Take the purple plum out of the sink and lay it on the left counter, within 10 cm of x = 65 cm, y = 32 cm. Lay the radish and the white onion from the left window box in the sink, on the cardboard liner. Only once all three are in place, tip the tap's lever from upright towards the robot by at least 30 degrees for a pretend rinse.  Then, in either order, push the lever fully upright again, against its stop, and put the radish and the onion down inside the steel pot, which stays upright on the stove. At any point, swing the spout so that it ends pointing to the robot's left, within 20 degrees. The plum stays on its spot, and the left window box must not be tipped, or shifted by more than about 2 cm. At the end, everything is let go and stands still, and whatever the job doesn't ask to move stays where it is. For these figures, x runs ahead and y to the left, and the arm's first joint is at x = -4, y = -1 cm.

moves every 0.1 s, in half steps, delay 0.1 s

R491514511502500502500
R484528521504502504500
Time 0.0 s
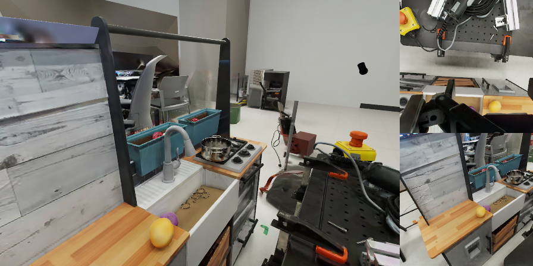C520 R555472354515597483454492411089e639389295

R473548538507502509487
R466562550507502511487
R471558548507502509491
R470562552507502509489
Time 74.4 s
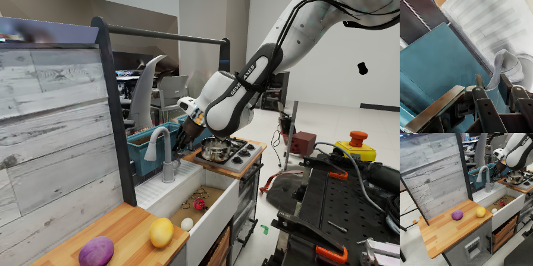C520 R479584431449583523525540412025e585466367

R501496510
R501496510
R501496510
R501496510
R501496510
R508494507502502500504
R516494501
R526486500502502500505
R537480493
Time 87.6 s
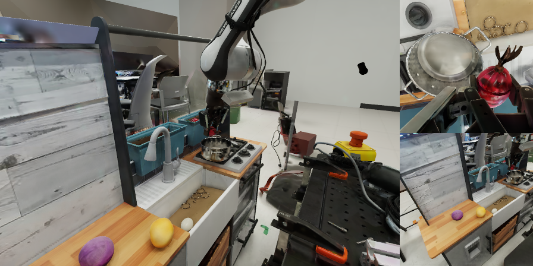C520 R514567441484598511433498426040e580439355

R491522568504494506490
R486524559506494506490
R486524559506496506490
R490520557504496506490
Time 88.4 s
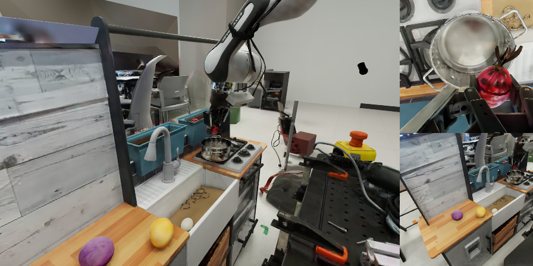C520 R515571451483598511436498423040e582446361

R489514541504498506490
R491514541504498506490
R493514540504498506490
R491512535
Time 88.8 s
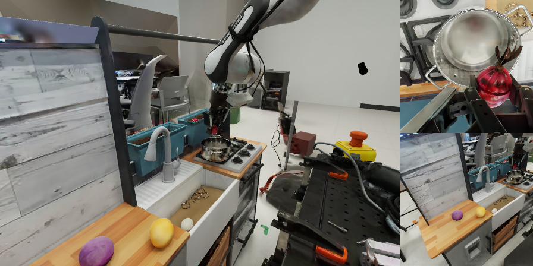C520 R515572453482598512437497423040e583448362

R490510531
R488508527
R488506525
R490506523
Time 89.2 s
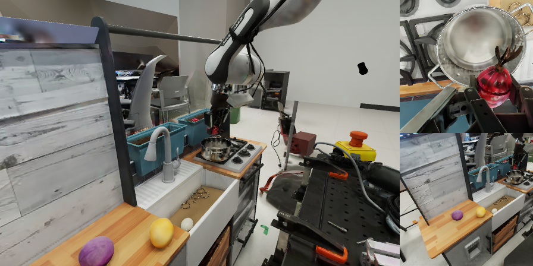C520 R515572454481598512437497422040e583449363

R490506523
R492504524
R495502520
R495500512
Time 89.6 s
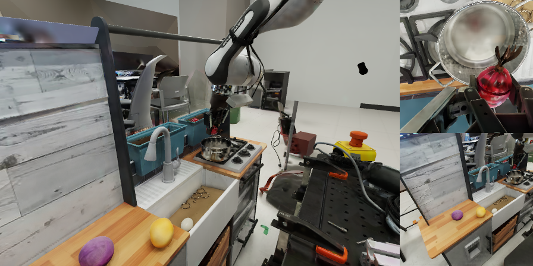C520 R515573457480597512437497422040e583451364

R496500504
R496498500
R496498496
R500498496
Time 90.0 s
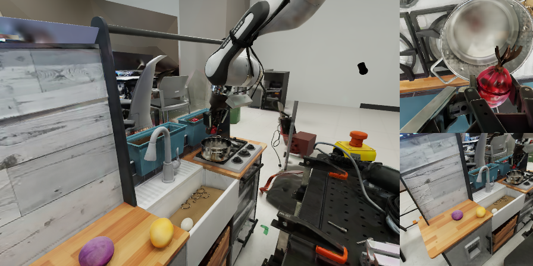C520 R514573458479597513437497422040e584452364

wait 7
R502510494498502502490
R501522492494504504490
R499542488489508509490
R497558486487512513490
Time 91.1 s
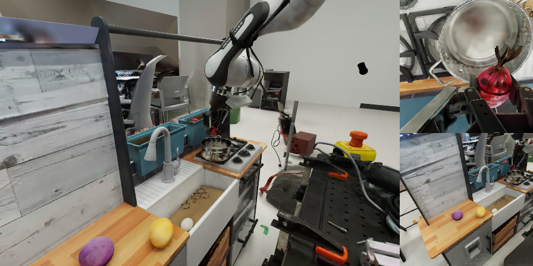C520 R515575456479597512437496422040e584454365

R495566492487512515490
R492564499491512513490
R487552509495508514490
R483542513499506512490
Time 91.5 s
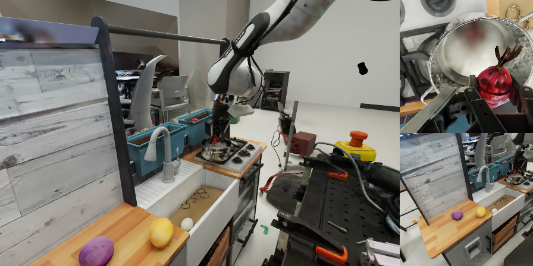C520 R516584453478597506434490425040e585458366

R479534517501506512490
R481528519501504510490
R481522519501504510490
R483520519503504510490
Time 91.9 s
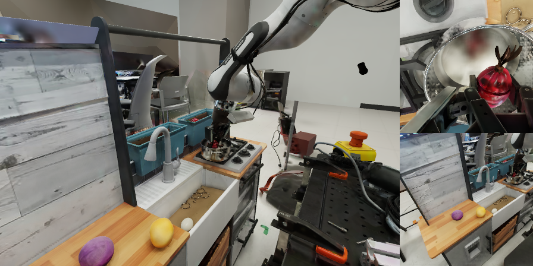C520 R516589453477597506434489426040e585462367

R483520517501504510490
R485522517501504510490
R485520517501504510490
R485514515501504510490
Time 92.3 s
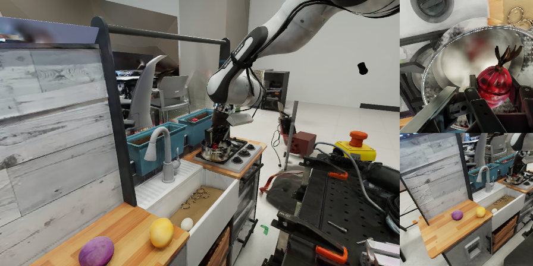C520 R516591453477597506434489426040e585464367

R485508515503504510490
R485504515503504510490
R485502515503504510490
R487502515501504510490
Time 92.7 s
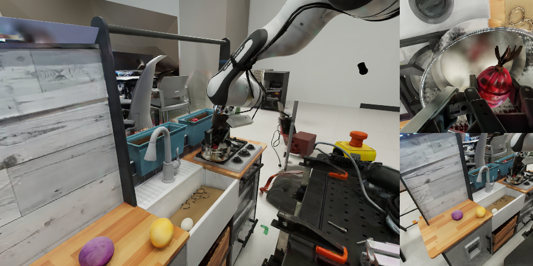C520 R515592453476597506434488426040e585466367

R491504513501504508490
R495504512
R496504506
R496502502
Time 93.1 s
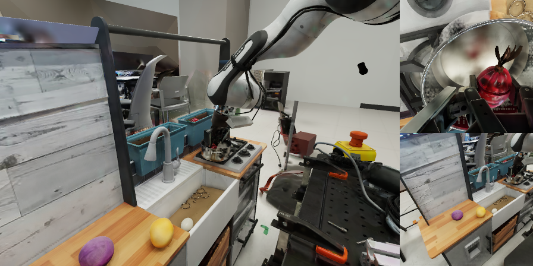C520 R514592455473596507433486427040e585467368

R496500500
hold
hold
hold
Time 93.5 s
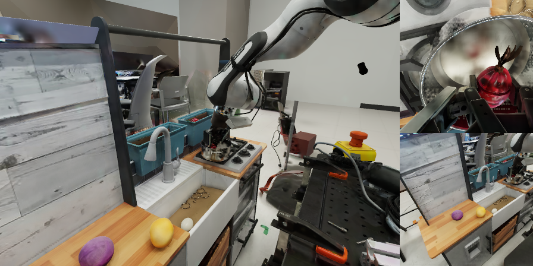C520 R514593455472596507433486427040e586468368

hold
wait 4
R502500496500498498514
R502500496500498498506
R502500496500500498506
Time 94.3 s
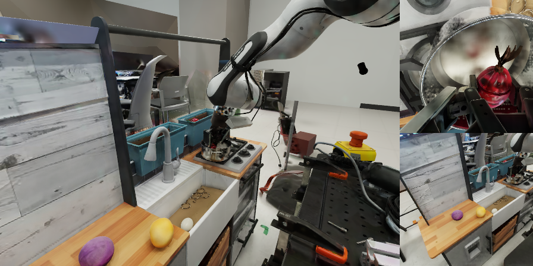C520 R514592455472596507433486427043e586468368

hold
hold
R504500498
R504500498
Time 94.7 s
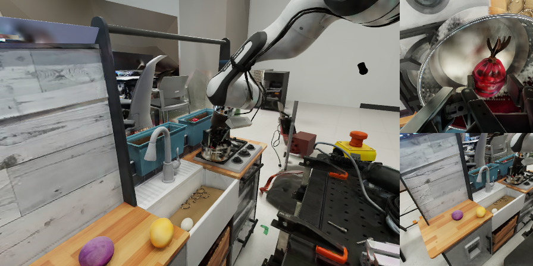C520 R513592455472596507433486427046e585468368

R504498498
hold
hold
R502480498
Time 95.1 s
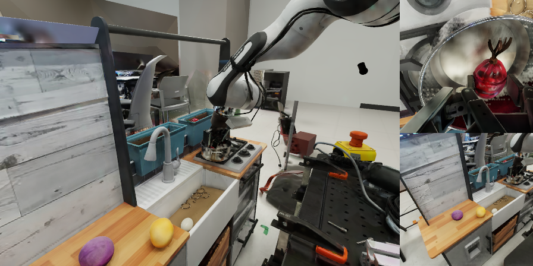C520 R514593455473596507433487427046e585468367

R502460500
R500430496
R499404490
R493408459498498496500
R489422431496496494500
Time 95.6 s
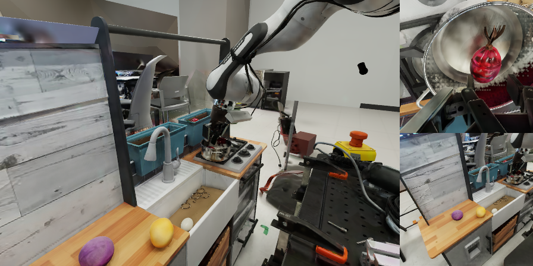C520 R512583456472596509433487427046e585460366

R486440409495494490500
R485458397497494490507
R486468393497494488507
R487474395499492488505
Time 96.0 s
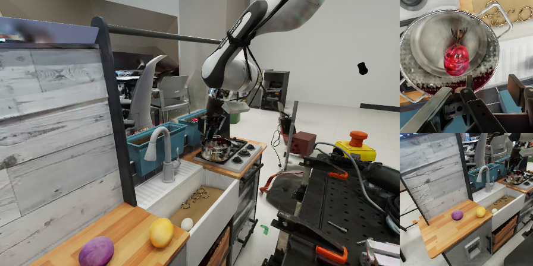C520 R508577445475597506435488425050e583450363

R495478423501494492500
R495488425503494492500
R493498425503494490500
R495504431503494490500
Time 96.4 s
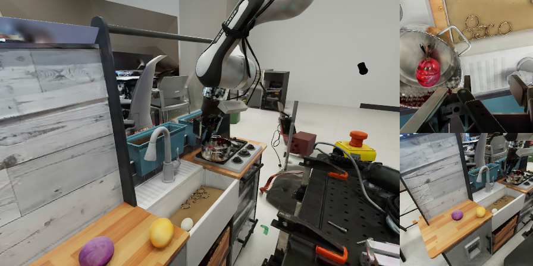C520 R505575431479598503437489423053e579443357

R491510435503494492500
R488512443503494492500
R491516451502494494505
R493516459504494494505
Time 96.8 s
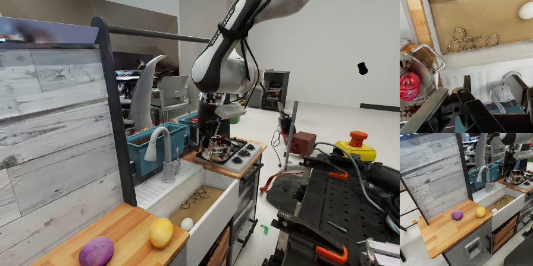C520 R503578422482598502438491422053e576441354

R487526451505494492507
R484538441505492492500
R483532451504494494500
R480542448504492494500
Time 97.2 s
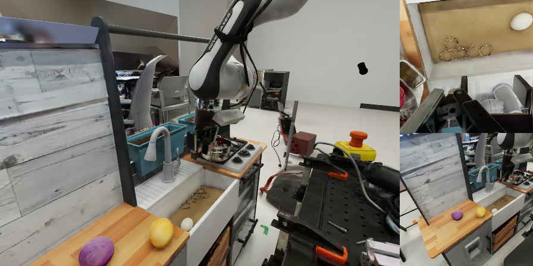C520 R502582413485599502440493420060e573442350

R478550446505492492500
R476560440503492492500
R479550456504492494500
R477554456504492494507
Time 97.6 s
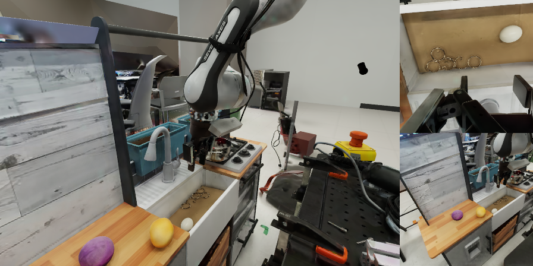C520 R500587405489599501442494419060e569444347

R475558454504492494507
R473562450504492494505
R473554460504492494500
R470552466504492496500
